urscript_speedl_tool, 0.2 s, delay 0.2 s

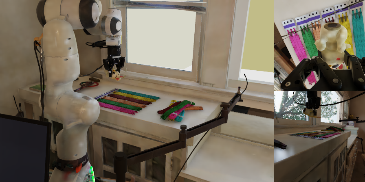R -122 371 1403, -1 100 -1, 72 1 69, 49. Camera 513, 0 32 95, 100 -1 0

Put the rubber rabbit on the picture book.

speedl(in_tool([-0.005, 0.003, 0.003, -0.01, 0.00, 0.02]), a=5)
rq_move(227)
